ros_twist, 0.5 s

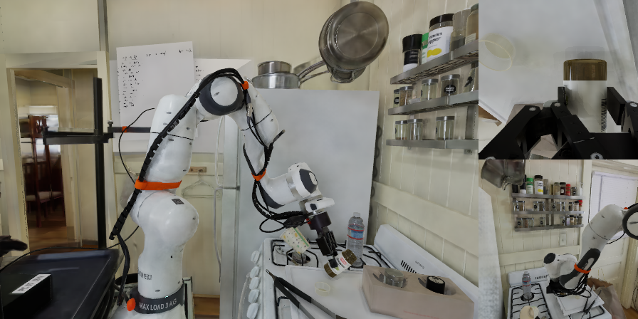R 547 39 117, 23 -46 -86, 71 68 -17, 45. Camera 64 -611 522, 22 97 -10, 98 -22 3

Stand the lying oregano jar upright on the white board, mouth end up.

twist: {linear: {x: 0.000, y: -0.008, z: -0.002}, angular: {x: -0.34, y: -0.58, z: 0.05}}
gripper: {position: 0.004}
